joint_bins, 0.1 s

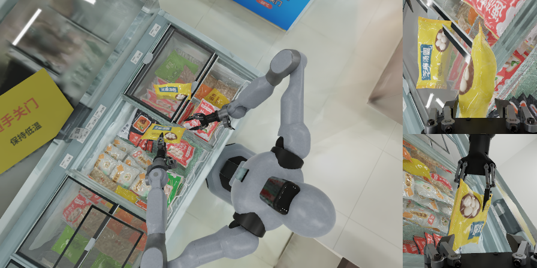R joints 43 34 -127 119 22 9 38, 458 -86 496, 67 70 -24, 56 -27 78, 79. L joints -39 -42 98 -102 -2 -1 10, 546 47 462, 42 -60 -69, -44 52 -73, 57. Camera 320 21 1627, 4 -9 -99, -85 -52 2

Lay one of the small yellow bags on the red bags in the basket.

130 126 125 128 125 126 128 227 128 128 129 130 133 123 127 48
